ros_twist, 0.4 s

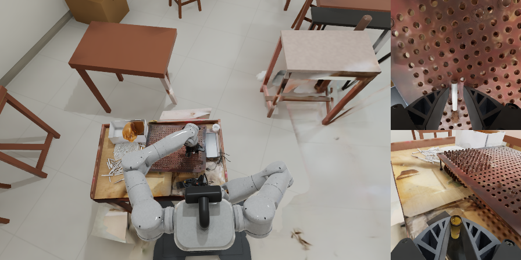R 245 91 59, 46 76 -46, 86 -51 0, 11. L 436 36 76, 4 -6 -100, 40 92 -4, 29. Camera -95 13 1379, 46 1 -89, -3 -100 -2

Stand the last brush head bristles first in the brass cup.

right_twist: {linear: {x: 0.000, y: 0.000, z: 0.000}, angular: {x: 0.00, y: 0.00, z: 0.00}}
right_gripper: {position: 0.000}
left_twist: {linear: {x: 0.001, y: 0.000, z: -0.005}, angular: {x: 0.02, y: -0.01, z: 0.01}}
left_gripper: {position: 0.000}
